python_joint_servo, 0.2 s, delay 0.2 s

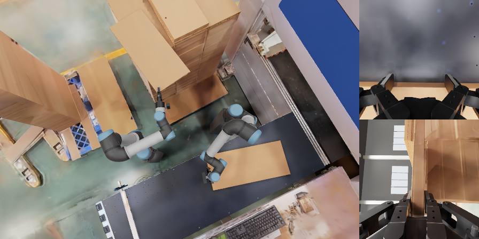R joints -215 -107 115 -8 23 -90, -384 -112 417, -94 34 0, 0 1 -100, 18. L joints -119 -59 102 -135 -91 45, 429 -2 18, 0 -4 -100, -97 23 -1, 85. Camera 196 -194 1941, -18 8 -98, 42 91 0
right.servo_j([-3.747, -1.865, 2.002, -0.144, 0.406, -1.573])
right.gripper.move(0.018)
left.servo_j([-2.081, -1.036, 1.789, -2.353, -1.596, 0.780])
left.gripper.move(0.085)

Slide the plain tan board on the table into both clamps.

right.servo_j([-3.858, -1.880, 2.018, -0.140, 0.282, -1.568])
right.gripper.move(0.000)
left.servo_j([-2.039, -1.051, 1.817, -2.359, -1.592, 0.811])
